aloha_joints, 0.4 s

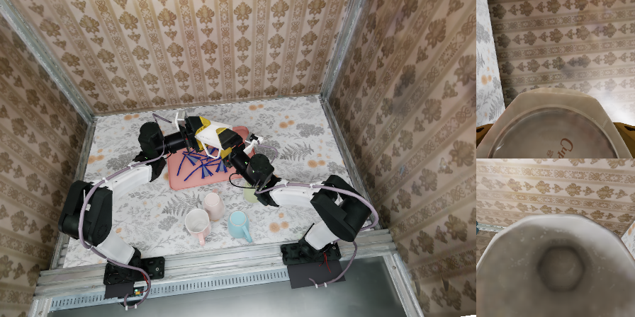R joints 41 82 34 59 8 84, 328 -27 274, 81 57 17, 18 3 -98, 93. L joints -27 94 55 40 49 -87, 360 9 279, 29 -96 2, -7 0 100, 77. Camera -192 -49 961, 54 -4 -84, -10 -100 -2
[-0.468, 1.638, 0.965, 0.705, 0.858, -1.512, 0.83, 0.718, 1.439, 0.585, 1.035, 0.139, 1.464, 1.00]

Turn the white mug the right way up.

[-0.468, 1.638, 0.965, 0.705, 0.858, -1.512, 0.38, 0.704, 1.469, 0.620, 1.040, 0.147, 1.457, 1.00]
